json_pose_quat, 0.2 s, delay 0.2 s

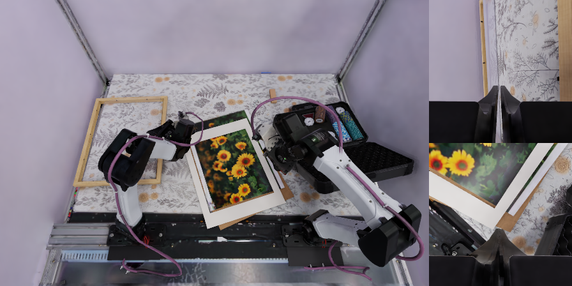R 190 -177 166, 27 32 -91, 77 -64 0, 0. L 390 290 75, 69 66 -29, -4 -37 -93, 4. Camera -176 8 954, 50 2 -86, 1 -100 -2
{"right": {"position": [0.190, -0.177, 0.166], "rotation": [0.090, -0.885, -0.415, -0.193], "gripper": 0.000}, "left": {"position": [0.390, 0.290, 0.075], "rotation": [0.515, -0.771, 0.226, -0.300], "gripper": 0.004}}

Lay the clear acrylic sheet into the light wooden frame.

{"right": {"rotation": [0.090, -0.884, -0.416, -0.193]}, "left": {"position": [0.386, 0.258, 0.083], "rotation": [0.516, -0.767, 0.231, -0.301], "gripper": 0.000}}
